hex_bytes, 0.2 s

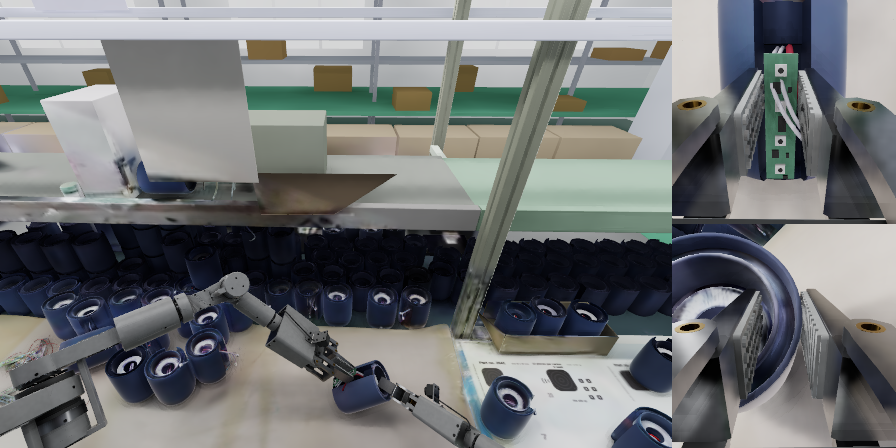R 122 722 417, -62 35 70, 60 79 14, 19. L 23 677 426, 75 64 -15, -11 -9 -99, 18. Base. Camera 790, 0 55 84, 100 0 0

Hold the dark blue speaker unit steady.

800800800800800800FFF80D8108067F58087F39D4800800800
